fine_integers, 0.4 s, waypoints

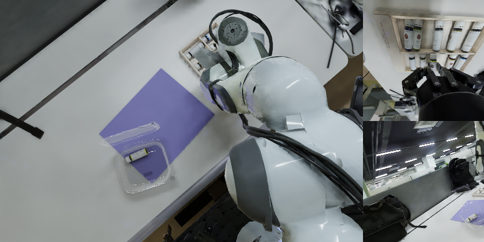R 504 -362 50, 1 -25 -97, 100 0 1, 22. Camera 361 1 1001, 9 -8 -99, -66 -75 0
50390,-36199,5012,20790,20866,-2551,2159

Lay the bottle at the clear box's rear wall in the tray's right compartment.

50803,-36055,3213,20996,21118,-2252,0
